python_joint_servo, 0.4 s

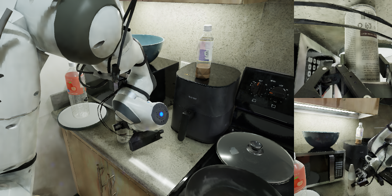R joints -30 16 40 -137 88 143 -142, 514 218 90, 26 77 -58, -95 31 0, 54. Camera -13 -332 618, 70 54 -46, 61 -79 0
arm.servo_j([-0.515, 0.283, 0.699, -2.396, 1.533, 2.489, -2.470])
arm.gripper.move(0.054)

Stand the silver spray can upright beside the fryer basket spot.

arm.servo_j([-0.504, 0.360, 0.696, -2.341, 1.549, 2.493, -2.506])
arm.gripper.move(0.014)
